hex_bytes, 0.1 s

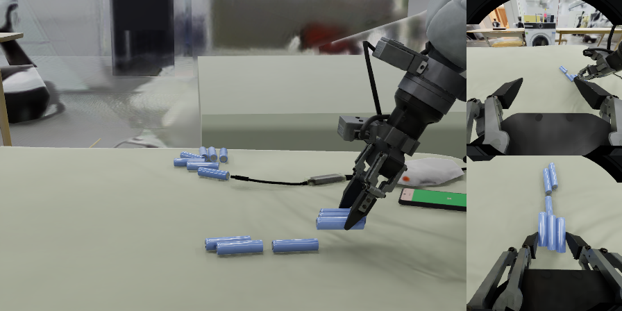R 159 313 851, -50 87 -1, -2 0 100, 53. L 257 194 665, -94 27 21, 21 -2 98, 98. Camera 364, 0 25 97, 100 0 0

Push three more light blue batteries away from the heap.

7BC79D8478388047D2879800800800800800800000
